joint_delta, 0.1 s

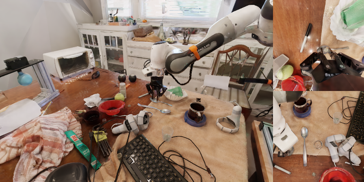R joints -56 58 54 -97 -57 124 -71, 650 -130 28, 0 0 -100, -100 0 0, 26. Camera 381 537 512, 45 -73 -52, -85 -52 -1

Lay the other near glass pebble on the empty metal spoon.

R498497500497502498499499
